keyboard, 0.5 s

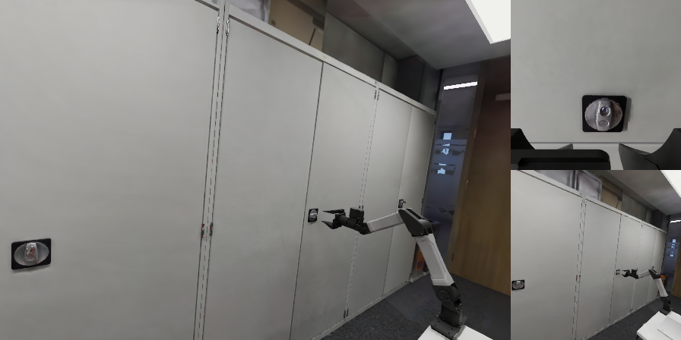R 465 360 1310, -56 1 83, 3 100 0, 62. Camera 619, 1 8 100, 100 -10 0

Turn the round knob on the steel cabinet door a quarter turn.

> a1 f1 x1
